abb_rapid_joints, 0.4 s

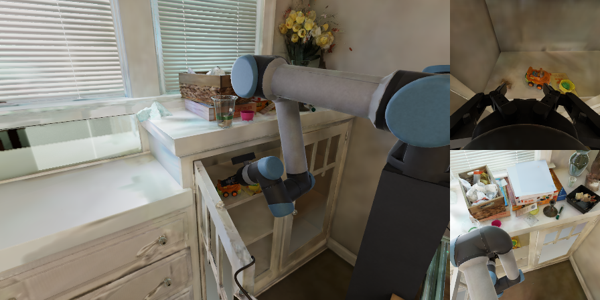R joints -184 -4 111 -252 -99 6, 572 54 147, 79 -21 -57, -25 -97 1, 85. Camera -3 688 637, 64 -67 -38, -72 -70 0
MoveAbsJ [-184.2,-4.5,111.3,-251.6,-98.6,5.8], vmax, fine, tool0;
g_MoveTo 85.0;

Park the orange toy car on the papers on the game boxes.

MoveAbsJ [-181.6,-2.1,100.7,-241.3,-108.9,13.8], vmax, fine, tool0;
